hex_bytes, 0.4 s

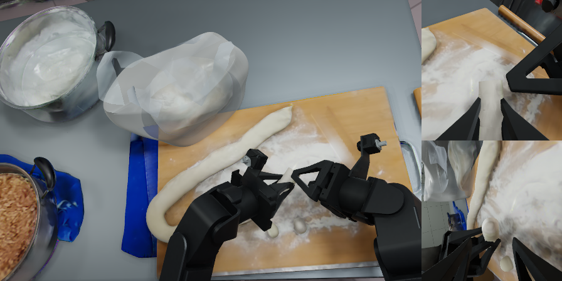R -7 664 188, -74 51 45, 48 86 -19, 49. L -45 683 192, 69 56 45, 66 -25 -70, 20. Camera 747, -25 89 38, 96 27 0

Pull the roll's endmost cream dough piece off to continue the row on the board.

7FD7FA8087FF80380780B8028057FD800800800CFC
